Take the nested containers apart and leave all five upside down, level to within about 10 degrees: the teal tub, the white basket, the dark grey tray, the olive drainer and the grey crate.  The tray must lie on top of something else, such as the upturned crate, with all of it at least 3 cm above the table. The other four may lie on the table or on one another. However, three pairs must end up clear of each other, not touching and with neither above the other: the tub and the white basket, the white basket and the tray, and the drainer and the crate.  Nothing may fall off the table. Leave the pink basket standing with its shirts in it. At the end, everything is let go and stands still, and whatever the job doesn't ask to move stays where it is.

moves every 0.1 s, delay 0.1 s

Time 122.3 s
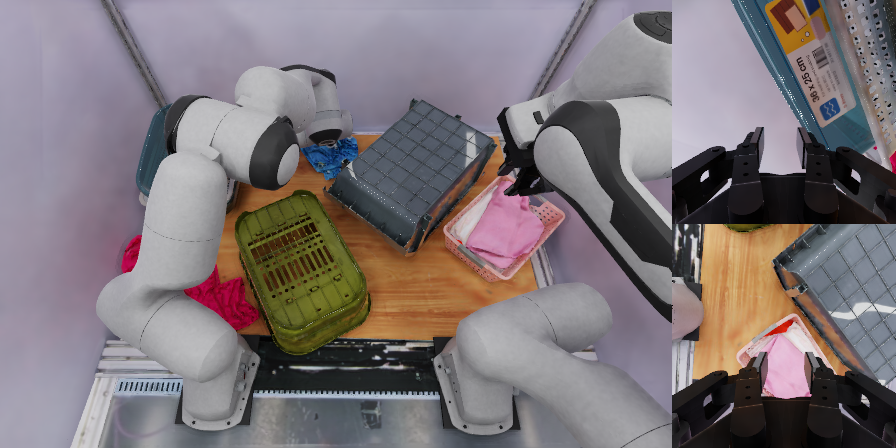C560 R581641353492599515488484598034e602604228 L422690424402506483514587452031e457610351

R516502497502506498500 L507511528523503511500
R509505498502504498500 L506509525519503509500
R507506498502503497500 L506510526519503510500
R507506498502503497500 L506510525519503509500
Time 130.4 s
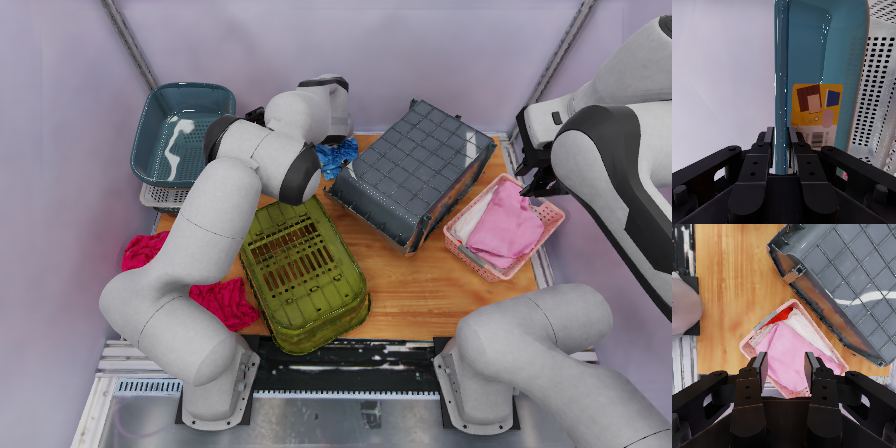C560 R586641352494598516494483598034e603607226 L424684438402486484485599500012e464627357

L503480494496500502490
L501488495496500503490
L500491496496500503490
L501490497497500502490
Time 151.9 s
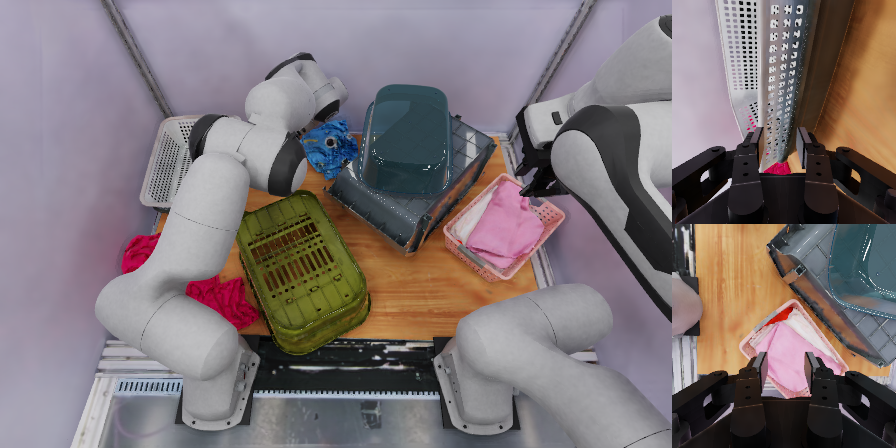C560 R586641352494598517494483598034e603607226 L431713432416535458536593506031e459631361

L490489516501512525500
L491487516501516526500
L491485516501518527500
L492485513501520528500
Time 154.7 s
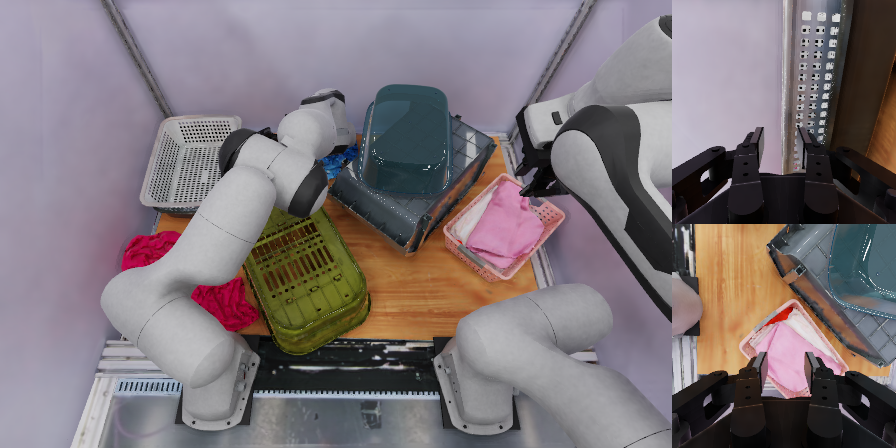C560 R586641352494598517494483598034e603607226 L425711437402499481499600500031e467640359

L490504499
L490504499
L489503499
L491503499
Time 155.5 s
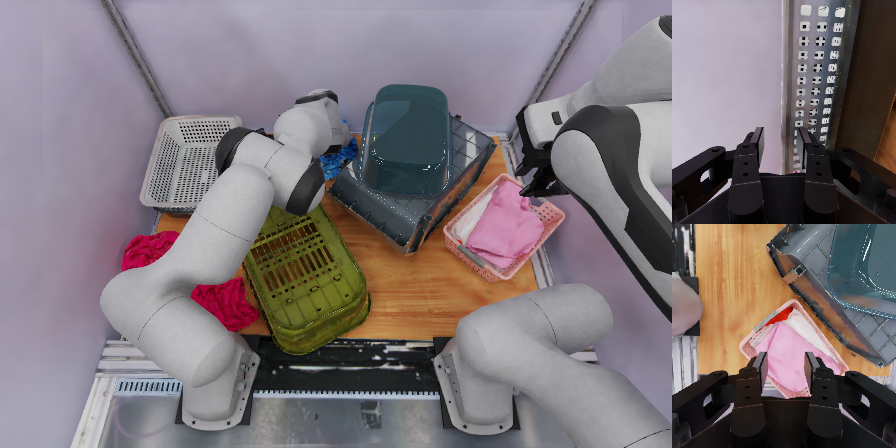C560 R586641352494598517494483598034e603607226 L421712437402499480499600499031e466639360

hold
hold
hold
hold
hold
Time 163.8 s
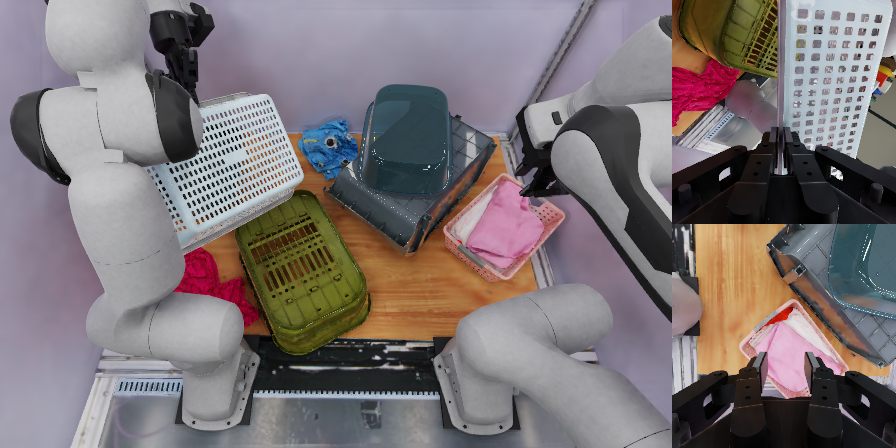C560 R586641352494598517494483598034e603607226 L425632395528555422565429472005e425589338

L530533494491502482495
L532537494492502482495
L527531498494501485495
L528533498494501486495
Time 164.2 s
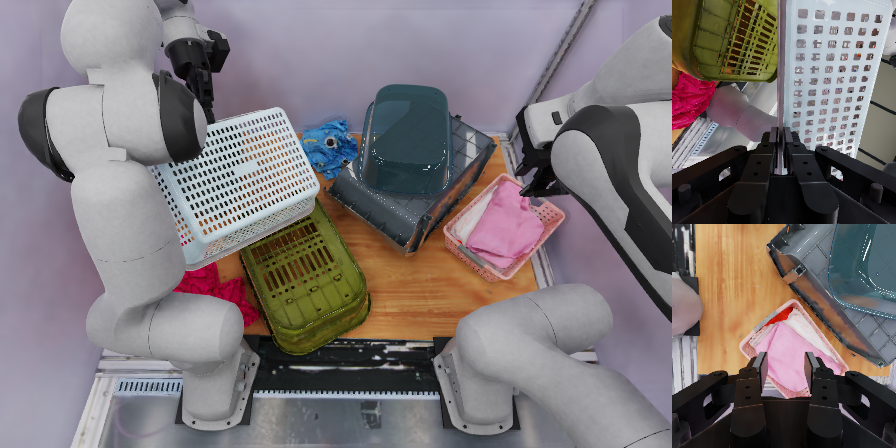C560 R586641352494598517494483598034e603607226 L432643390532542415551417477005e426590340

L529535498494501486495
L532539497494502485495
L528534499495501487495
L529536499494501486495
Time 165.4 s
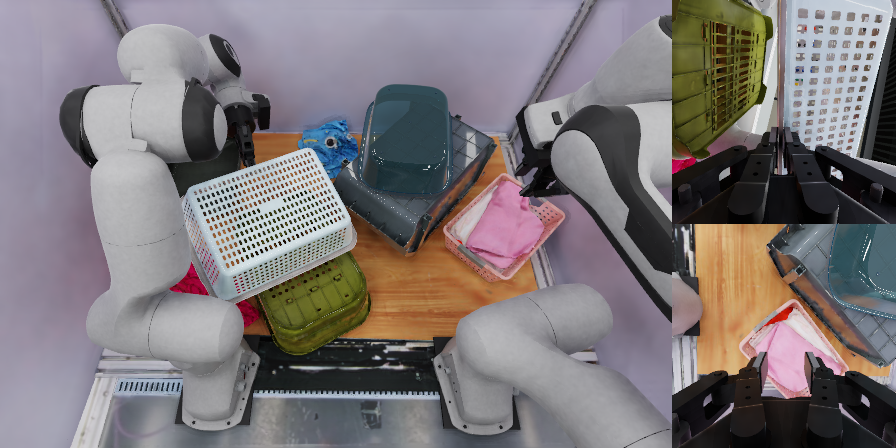C560 R586641352494598517494483598034e603607226 L450671381531518406519403488005e430598348

L525528502495499490495
L523524503496499490495
L521521504496499491495
L519519505497498492495
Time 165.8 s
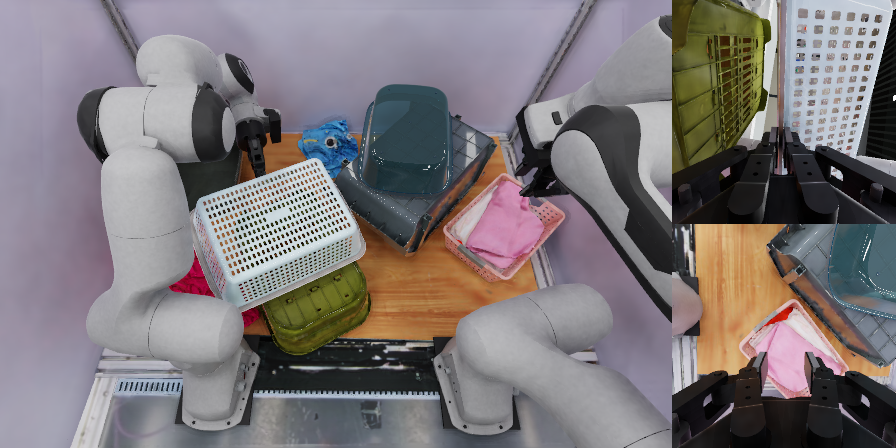C560 R586641352494598517494483598034e603607226 L454677379529513405512401490005e431601352

L518516506497498493495
L517515506497497494495
L517514506497497495495
L517514506497497495495
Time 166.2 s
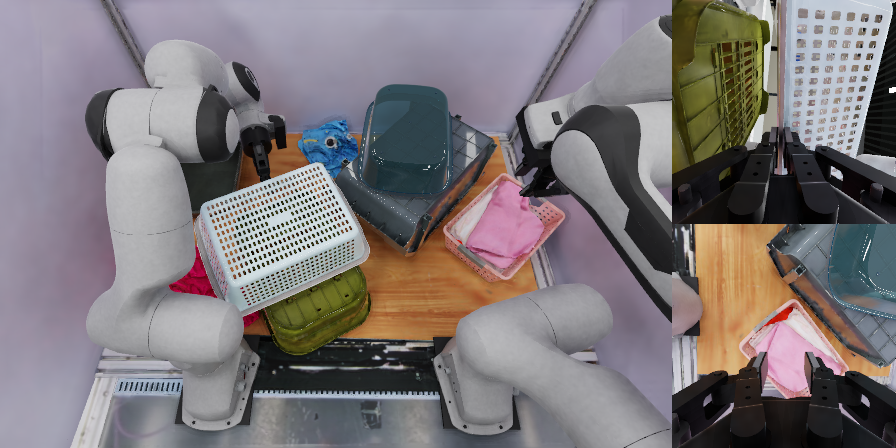C560 R586641352494598517494483598034e603607226 L456681378528510405508401492005e432603353

L517514506497498495495
L516512506497498495495
L514510507498497496495
L513508508498497496495
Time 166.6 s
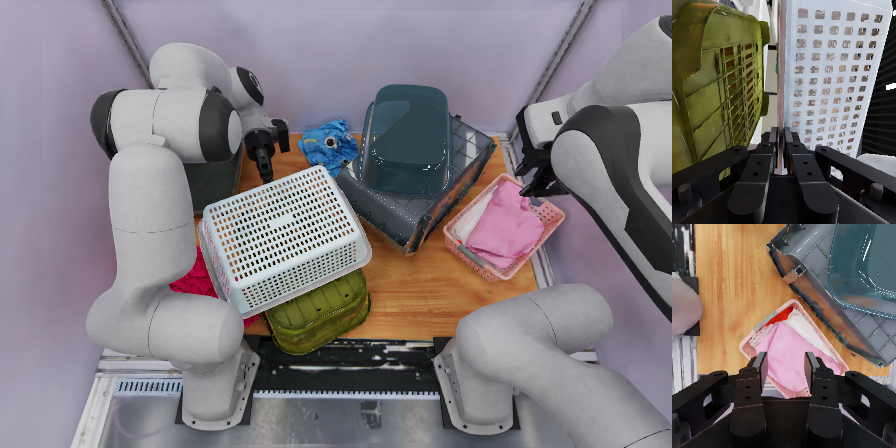C560 R586641352494598517494483598034e603607226 L458683377528508404505400494005e432605354

L511507509499496497495
L511506509499496497495
L511506509499496497495
L509506508498497498495
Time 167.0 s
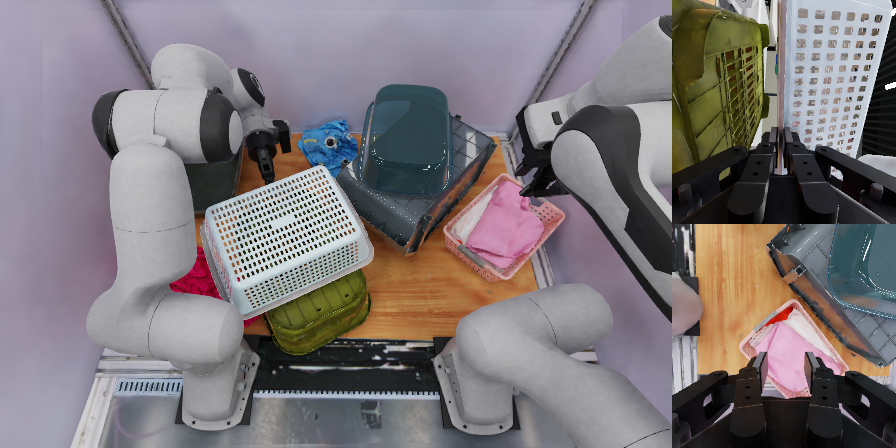C560 R586641352494598517494483598034e603607226 L459683378529507405504400494005e433605355

L505505508
L502503507
L500501505
L499497503
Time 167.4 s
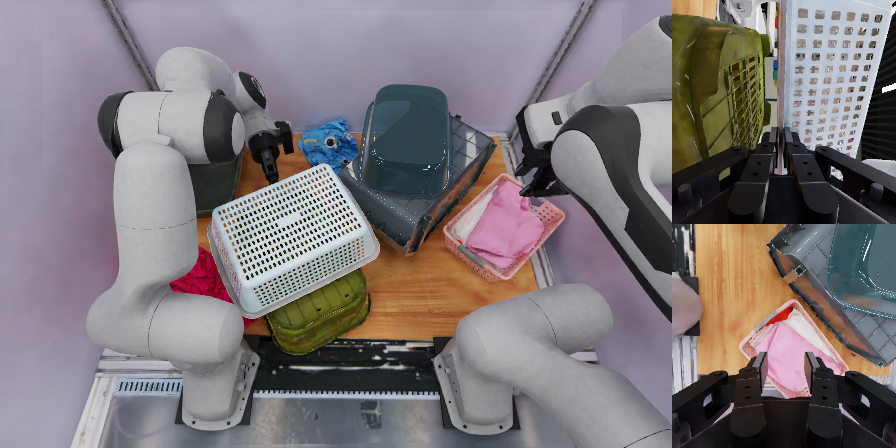C560 R586641352494598517494483598034e603607226 L461686379531506405502400494005e433608356

L499495500
L499494499
L500496498
L501497498
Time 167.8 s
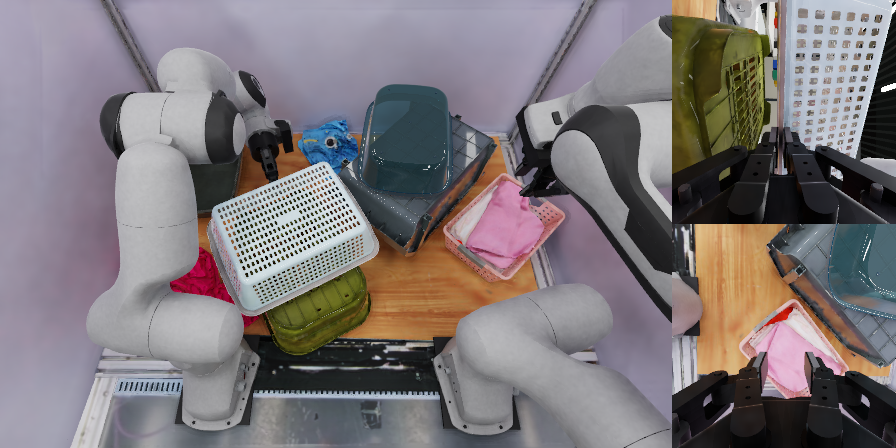C560 R586641352494598517494483598034e603607226 L460685380531505405502400495005e433609357

L501498498
L501499498
L501499498
L500499498
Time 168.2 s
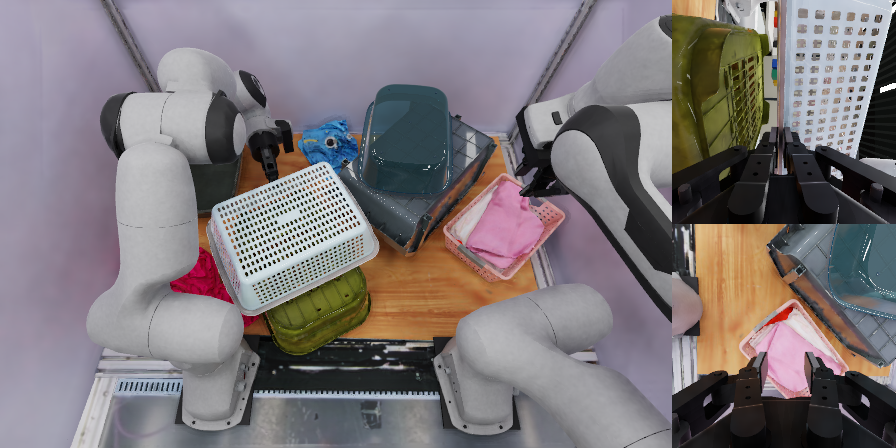C560 R586641352494598517494483598034e603607226 L460685380531505405503400496005e433609357

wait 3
L500499498
L500499498
L500499498
L501508499
L502515500499500500495
L502518501
L503523502
L503525503
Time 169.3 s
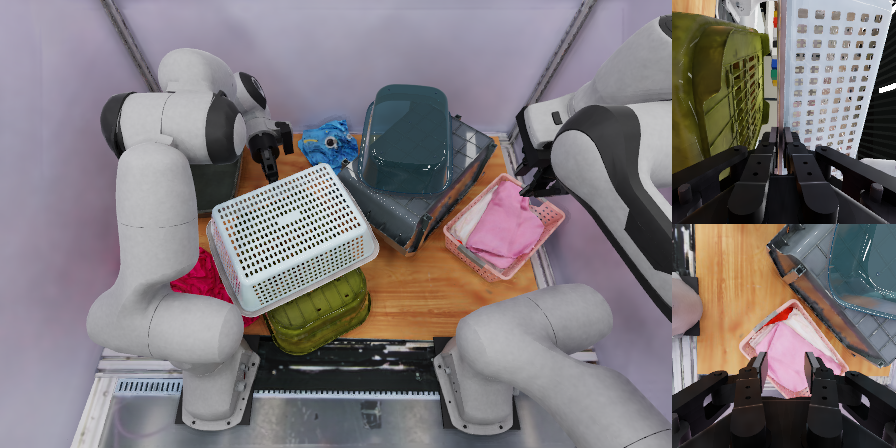C560 R586641352494598517494483598034e603607226 L460686380531505405503400496005e433609357

L503526504499500500495
L503524504
L502523505
L502522505
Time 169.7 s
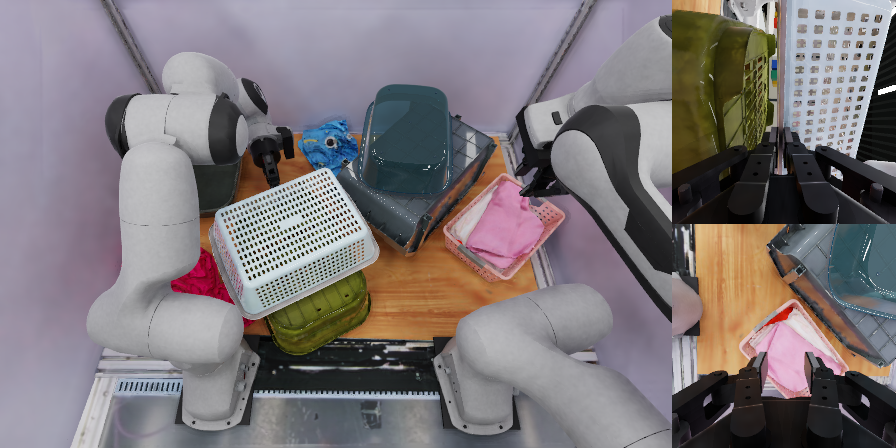C560 R586641352494598517494483598034e603607226 L461690379531504405504400497005e433611358

L502521506
L502520506
L502517507
L502515507
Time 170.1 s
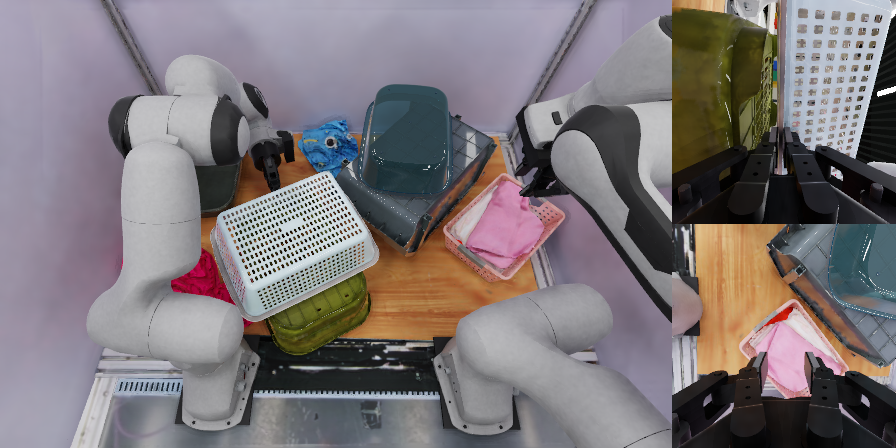C560 R586641352494598517494483598034e603607226 L461693379532503405505400498005e434612359

L502513507
L502512507
L502512507
L501511507
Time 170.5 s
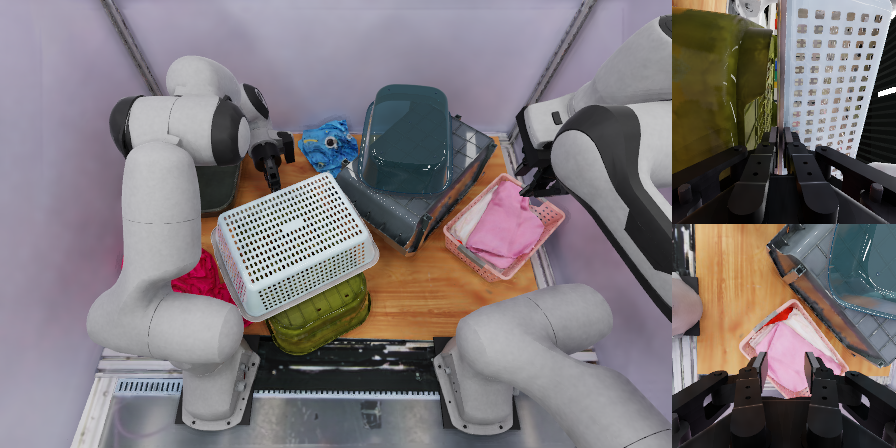C560 R586641352494598517494483598034e603607226 L461694379532504405505400498005e434613360

L500508505
L499505503
L498503502
L498502501
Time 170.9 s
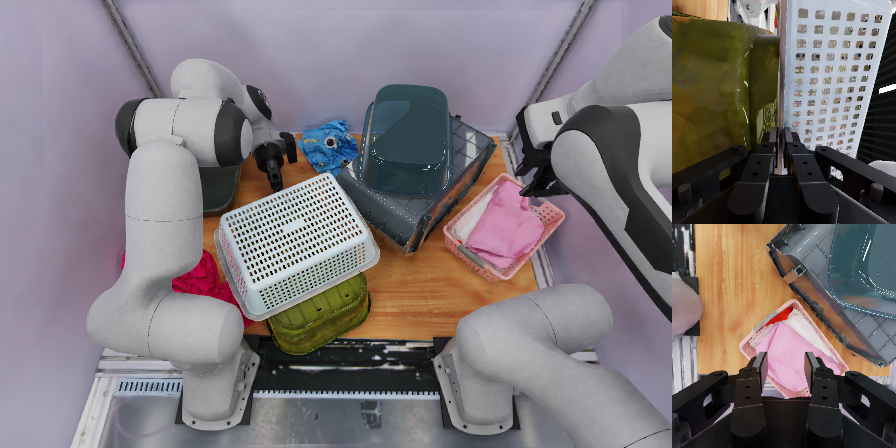C560 R586641352494598517494483598034e603607226 L462696380531504405503400497005e434615361

L497502500
L497502500
L497502500
L498502500
L498502500
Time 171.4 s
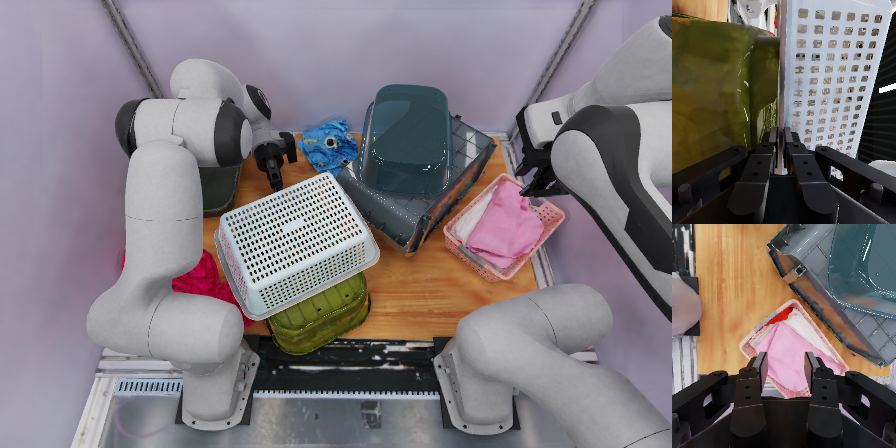C560 R586641352494598517494483598034e603607226 L462696381531504405503400497005e434615361

L498501500
L499501499
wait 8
L499501499500501501514
L499501499500501501512
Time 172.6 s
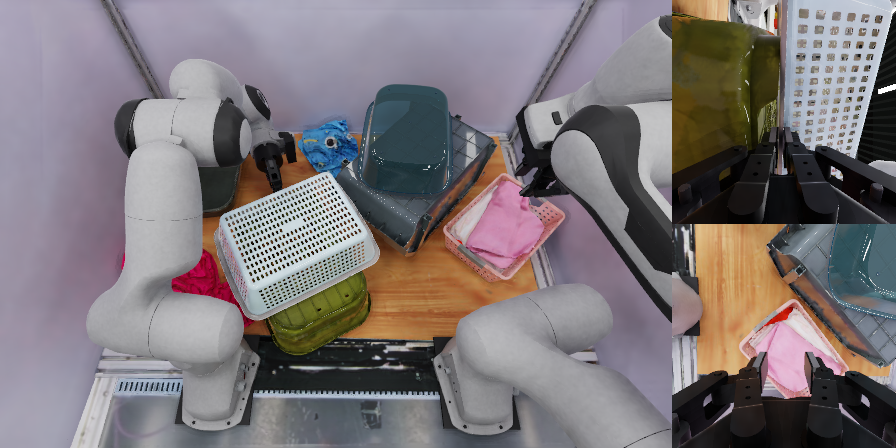C560 R586641352494598517494483598034e603607226 L461696381531503405503400497005e433615361

L499501499500501501512
L500504500
L500506500
L500505500
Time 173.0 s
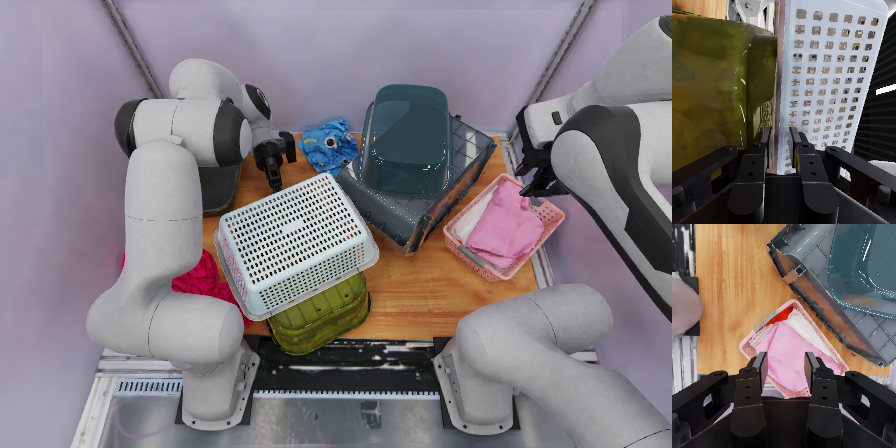C560 R586641352494598517494483598034e603607226 L461695381531502405504400499017e433615361

L500505500
L500505500
L500505500
L500505500
L500505500
L496505506
L493504513
L488503522503500499500
L484501528504500499500
L486498525503500499500
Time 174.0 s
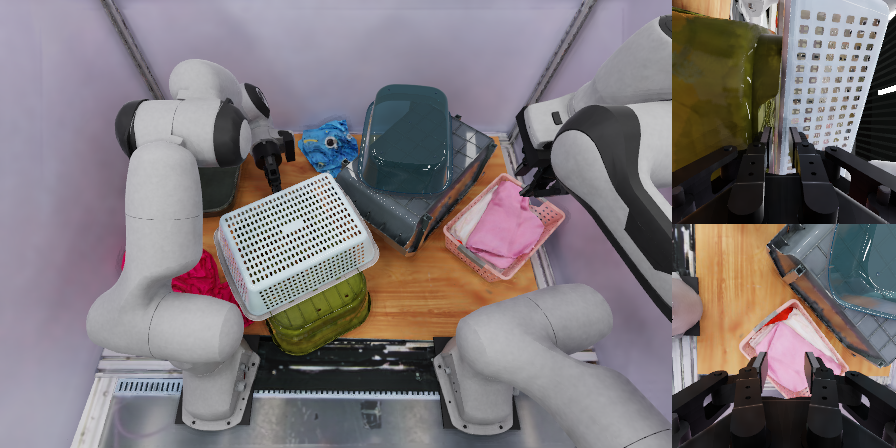C560 R586641352494598516494483598034e603607226 L459696384531505405506400497017e433617362

L487493522507500500500
L488487517510501501500
L490483514512501501500
L493482510510501501500
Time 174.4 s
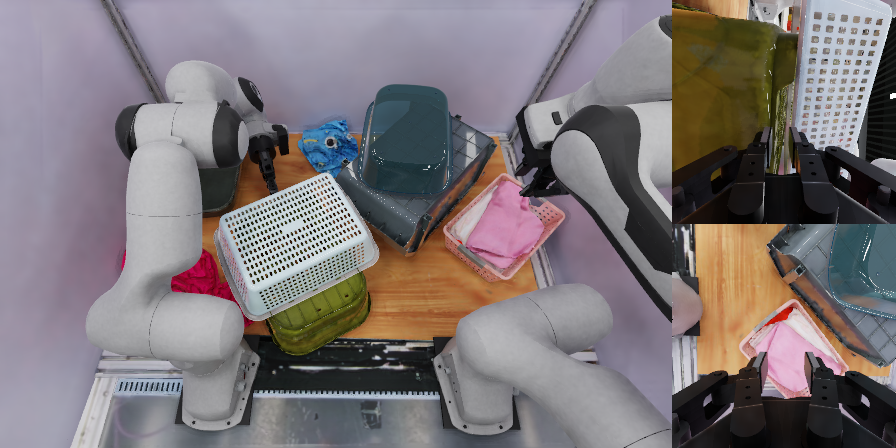C560 R586641352494598516494483598034e603607226 L456699389532511406508401491017e431619364

L494480506510501500500
L494479504510501500500
L494480503511501500500
L494480502511501500500
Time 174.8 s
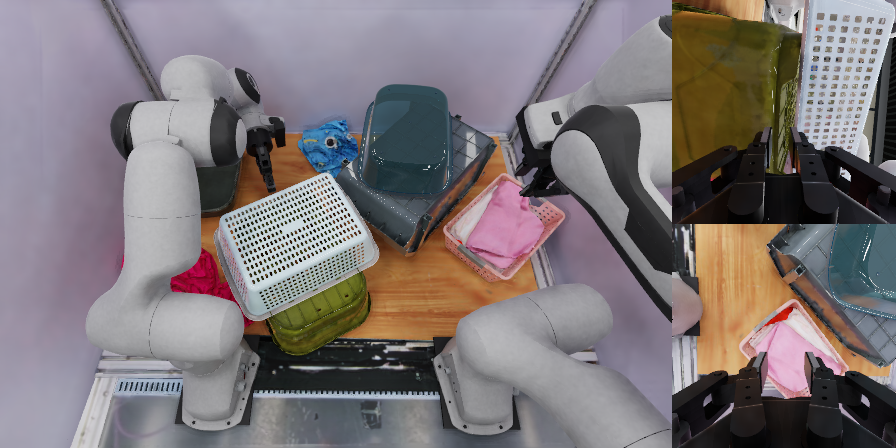C560 R586641352494598516494483598034e603607226 L453698393531521407512402482017e430617362

L494479500511501500500
L496480497509501499500
L498482493506501498500
L500483491504502497500
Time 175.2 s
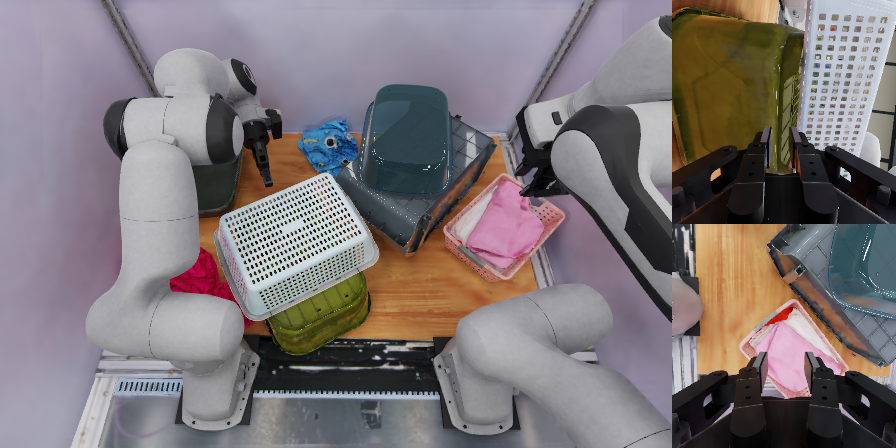C560 R586641352494598516494483598034e603607226 L451697396530529409515404475017e430614361

L501485490502502497500
L501486490502502497500
L501486490502502497500
L501486491502502497500
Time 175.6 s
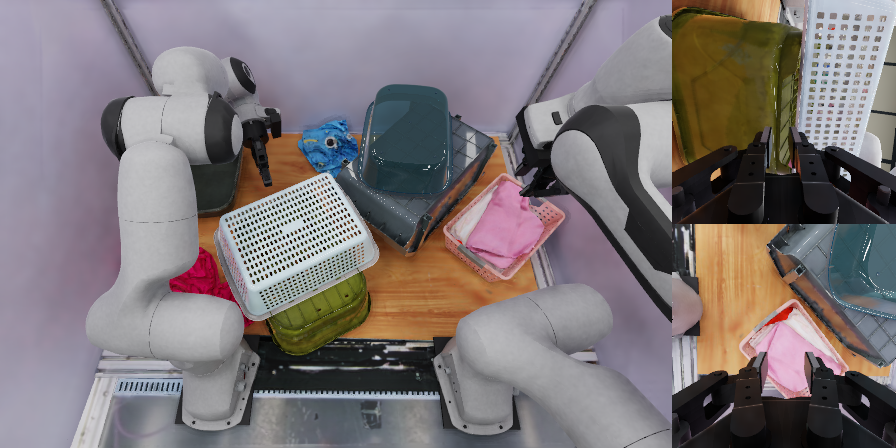C560 R586641352494598516494483598034e603607226 L451696395530529409515405474017e430612360

L500488494502501498500
L500492496
L499497499
hold
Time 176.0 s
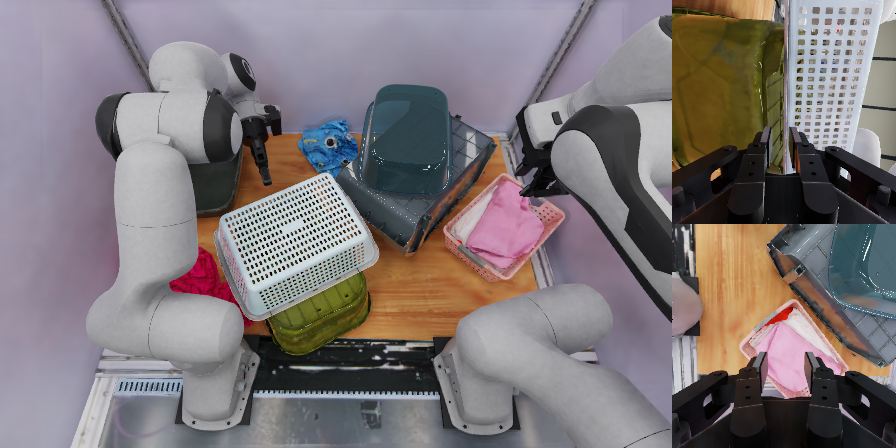C560 R586641352494598516494483598034e603607226 L452692393530531410513405472017e431608357

L499504501
L500505502
L500504502
L500503503
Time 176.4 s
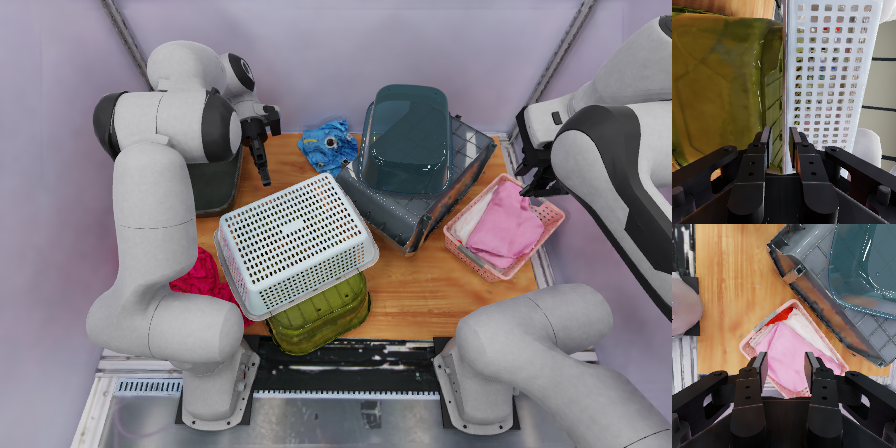C560 R586641352494598516494483598034e603607226 L451692393530531410513405472017e431608357

L500502503
L500502503
L500502503
L500502503
L500502503
L501501503
L501500503
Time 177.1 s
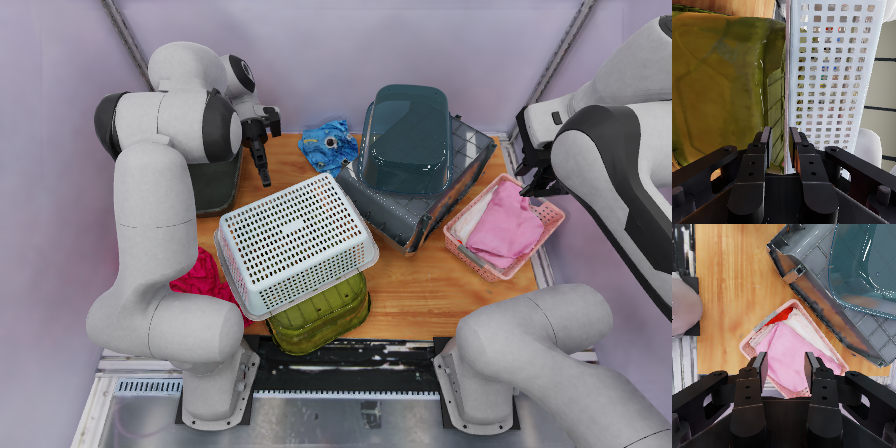C560 R586641352494598516494483598034e603607226 L451693393530531410513405472017e431608357

L501498502
L500498501
L500497500
L500498499
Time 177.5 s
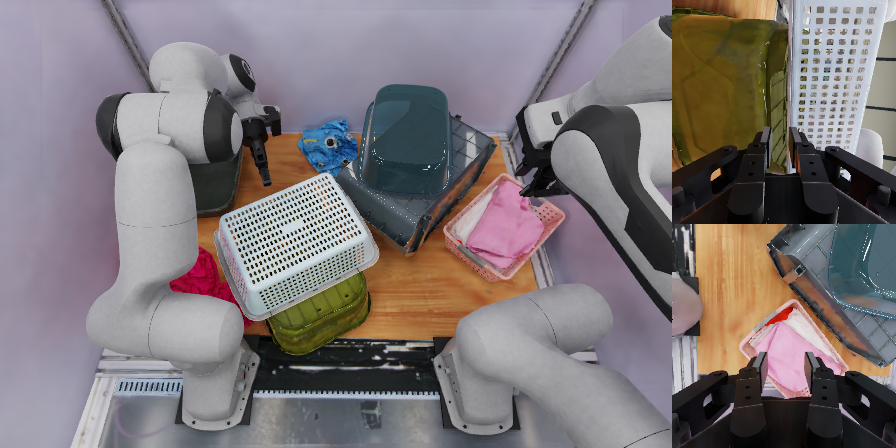C560 R586641352494598516494483598034e603607226 L451693394530531410513405471017e431609357

L500498499
L500498498
L498497497506497504514
L495496496512495509514
L492495494518492514513
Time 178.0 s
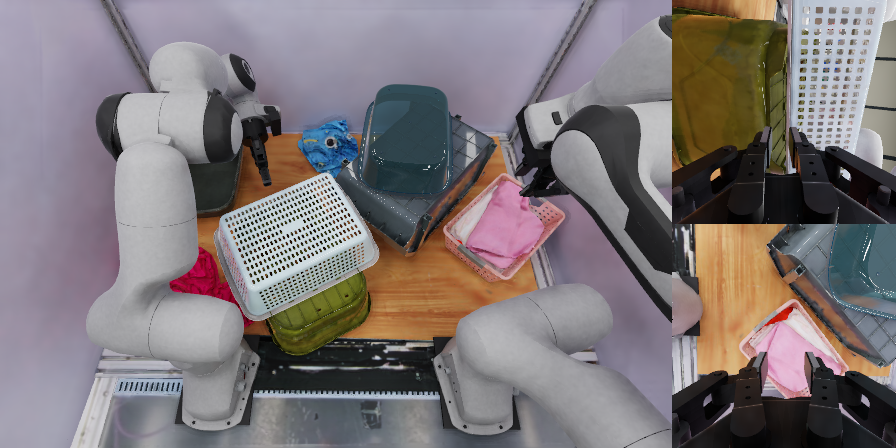C560 R586641352494598516494483598034e603607226 L451694394530534411514406469029e431607356

L490490489522490518500
L490486483524489519500
L491484479524489519500
L492486476524488519500
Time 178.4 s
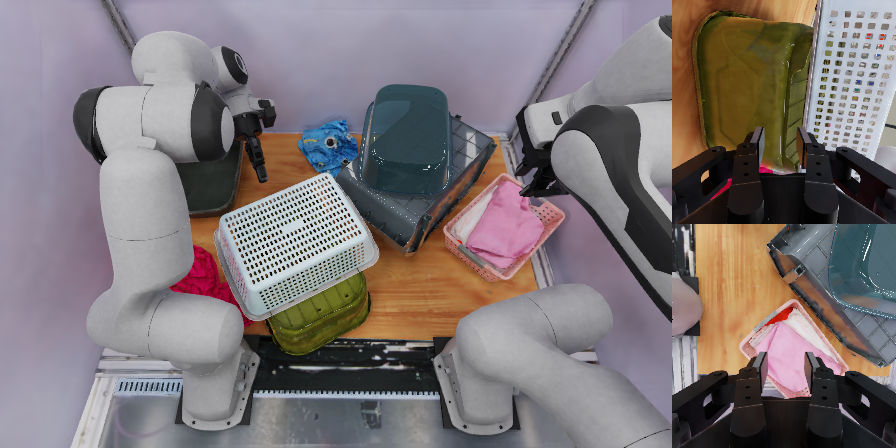C560 R586641352494598516494483598034e603607226 L448693396530556422532418453030e431596346

L493489475524488518500
L492492476523488518500
L492493476523488518500
L492495479522489519500
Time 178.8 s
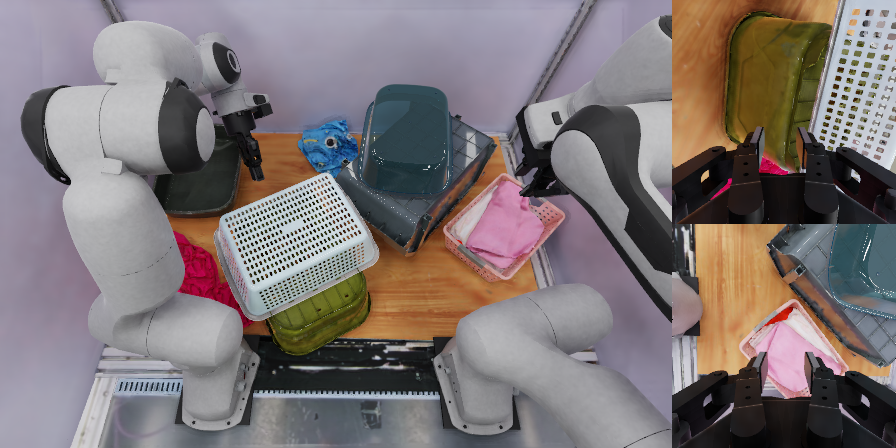C560 R586641352494598516494483598034e603607226 L445690394524576440550437441030e430584329

L492497481522489520500
L492500486519490521500
L493504489517490522500
L495508494514491524500
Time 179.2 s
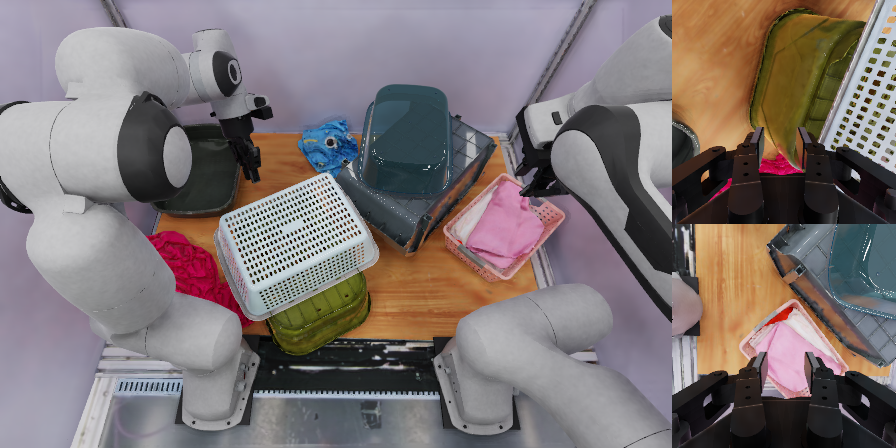C560 R586641352494598516494483598034e603607226 L442690394512588454565458436030e429578317

L496511499512491525500
L497513502511491526500
L497514505510491526500
L496516508509491525500
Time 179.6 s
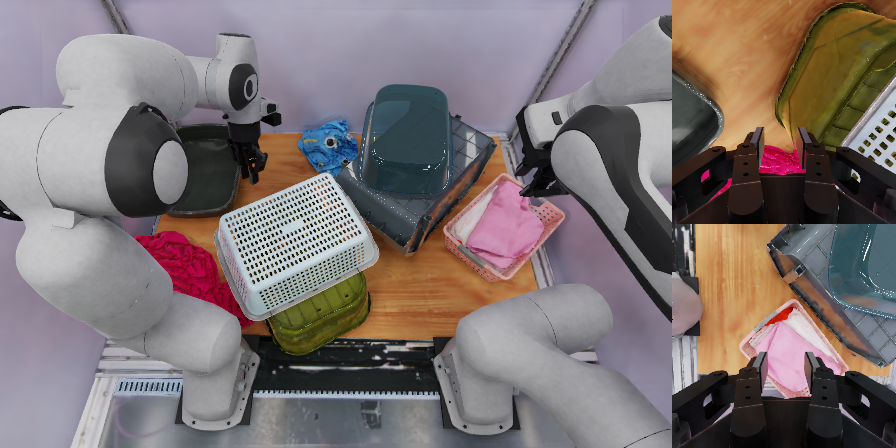C560 R586641352494598516494483598034e603607226 L440692395490593464577484438030e430576313

L495519511509492525500
L494523515508491526500
L494525519508491526500
L495526524508490526500
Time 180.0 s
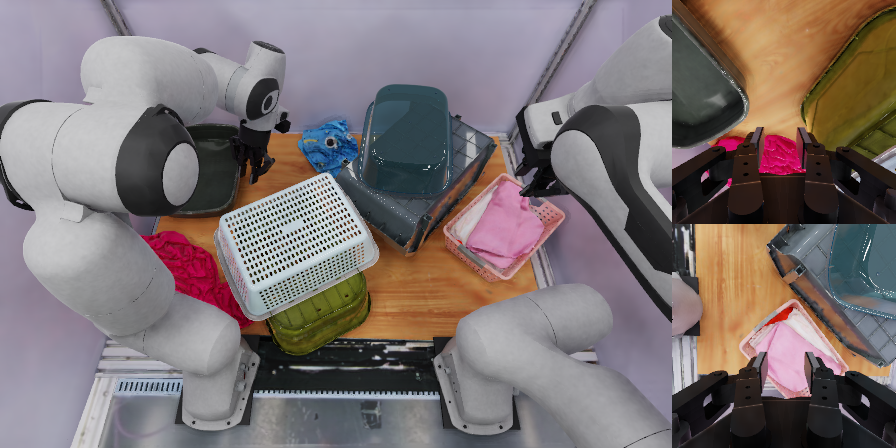C560 R586641352494598516494483598034e603607226 L437696399465589470582514444030e434578318

L495526526507490526500
L494525527507489526500
L493525527506489527500
L493524528507488527500
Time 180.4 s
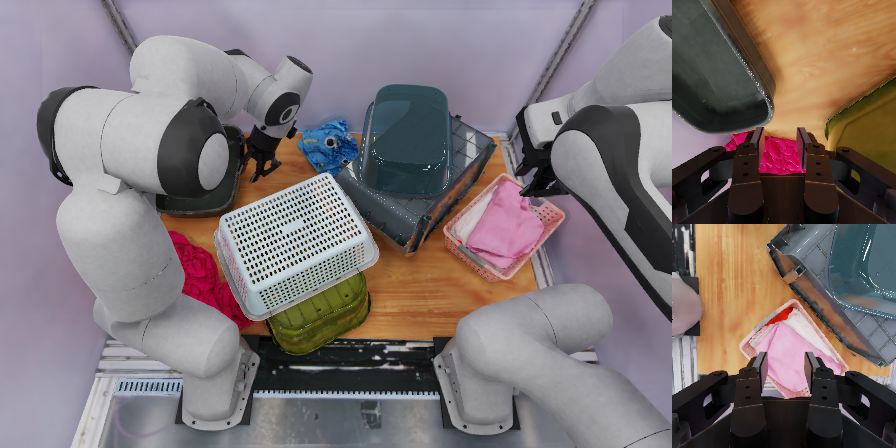C560 R586641352494598516494483598034e603607226 L435702405448581472580535452030e440583327

L492524529507488527500
L492523530507489527500
L491522530508489528500
L491522531508489528500
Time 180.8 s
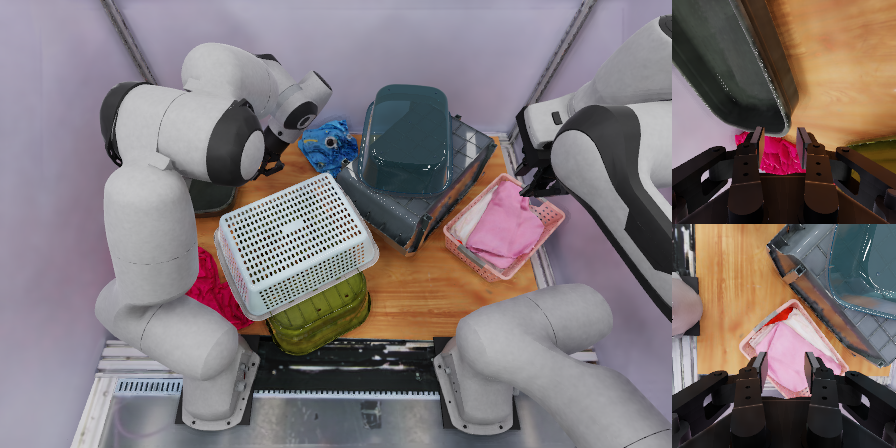C560 R586641352494598516494483598034e603607226 L432709413430565469571560464030e449596341

L492521531508489529500
L493521532509491529500
L493520533510492529500
L495519533513495528500
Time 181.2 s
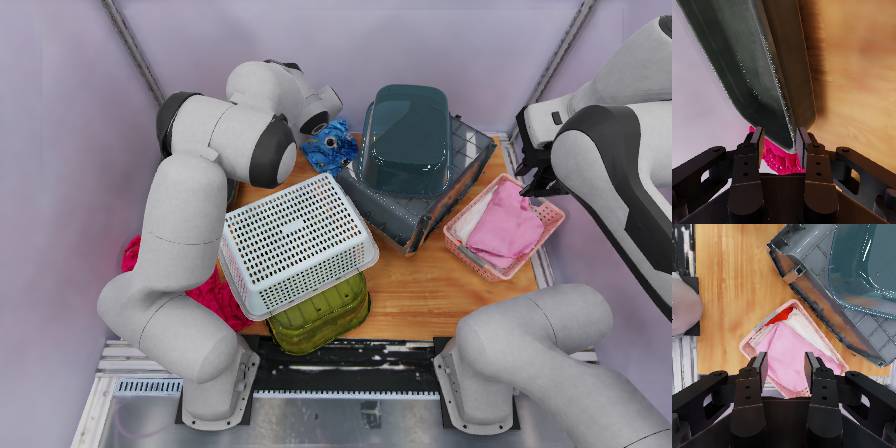C560 R586641352494598516494483598034e603607226 L429714420420549466558577474030e456609350

L496515531514498526500
L499509525513500520500
L500505522513503517500
L501500519513504515500
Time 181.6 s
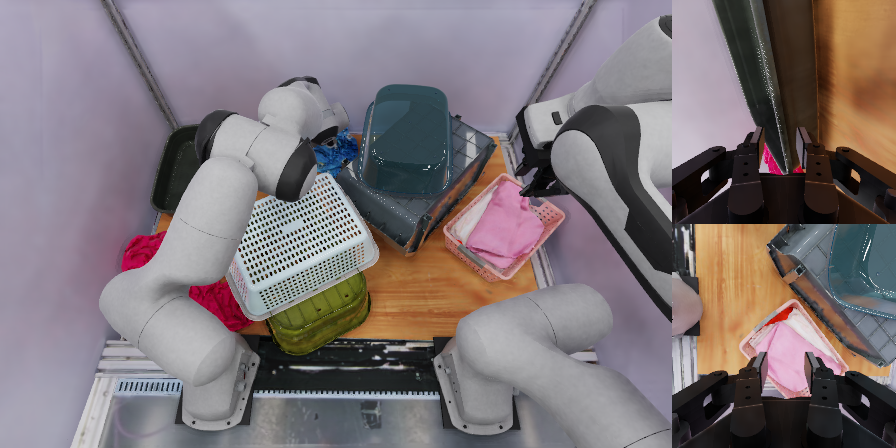C560 R586641352494598516494483598034e603607226 L428721427411533468539590483030e463626357

L500497517513505514500
L500496513511504511500
L500497511510504510500
L500497511511505510500
